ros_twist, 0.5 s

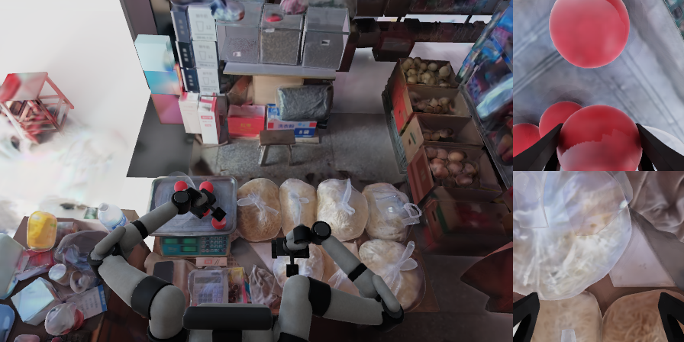R 307 -188 175, 2 -2 -100, -1 100 -2, 89. L 486 151 187, 12 0 -99, -81 58 -10, 52. Camera -122 -46 1345, 57 -1 -82, 1 -100 2

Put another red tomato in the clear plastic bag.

right_twist: {linear: {x: 0.000, y: 0.000, z: 0.000}, angular: {x: 0.00, y: 0.00, z: 0.00}}
right_gripper: {position: 0.089}
left_twist: {linear: {x: 0.001, y: -0.001, z: 0.005}, angular: {x: 0.00, y: -0.01, z: 0.00}}
left_gripper: {position: 0.049}
